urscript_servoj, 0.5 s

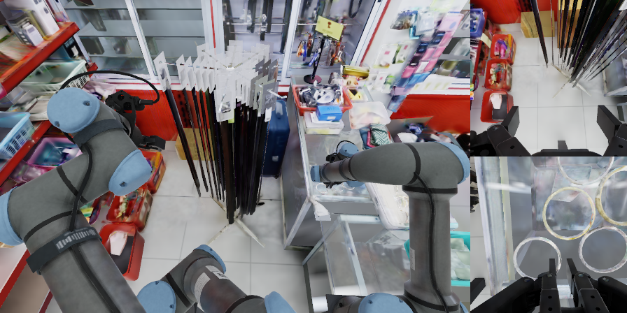R joints -86 -141 -98 -30 90 3, 638 -400 34, 1 0 -100, -1 -100 0, 15. L joints -45 -53 -110 -84 71 41, 372 370 632, 49 3 -87, -1 -100 -4, 87. Camera -64 76 1142, 63 4 -78, 5 -100 -1
servoj([-1.5091, -2.4633, -1.7118, -0.5316, 1.5762, 0.0505]) # right
rq_move(212) # right
servoj([-0.7893, -0.9291, -1.9175, -1.4606, 1.2409, 0.7194]) # left
rq_move(0) # left

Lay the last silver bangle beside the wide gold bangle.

servoj([-1.5081, -2.4991, -1.7044, -0.5044, 1.5746, 0.0517]) # right
